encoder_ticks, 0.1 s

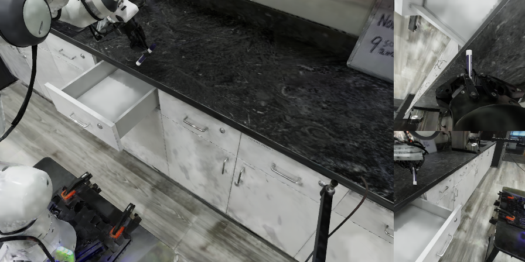R joints 27 30 -6 -97 -26 129 92, 677 190 108, 24 -32 -92, 82 57 1, 16. Camera 0 -492 790, 53 35 -77, 56 -83 0
2353,2390,1983,946,1747,3514,3095,16

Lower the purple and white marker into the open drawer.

2296,2393,2048,996,1896,3457,2985,0
